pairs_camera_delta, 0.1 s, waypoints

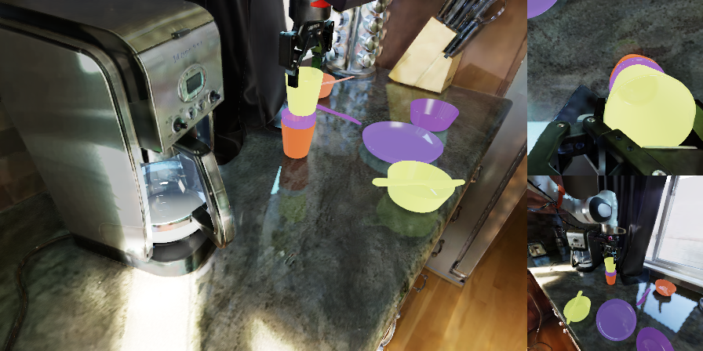R 84 -195 660, 2 79 61, -66 47 -59, 77. Camera 428, 1 -79 -61

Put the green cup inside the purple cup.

position x=-4 y=-14 z=-8 rotation rx=-0.4 ry=-0.1 rz=+0.8 grip=-40
